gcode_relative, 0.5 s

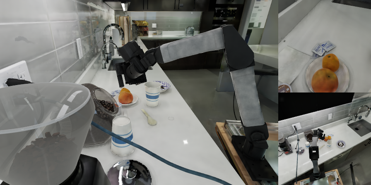R 486 -204 135, 44 -76 -48, -85 -52 4, 74. Camera 342 484 420, 13 -90 -42, -99 -14 0

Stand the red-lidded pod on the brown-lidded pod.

G91 G1 X-16.7 Y34.6 Z-5.4 A4.3 B3.1 C29.3 S73.7
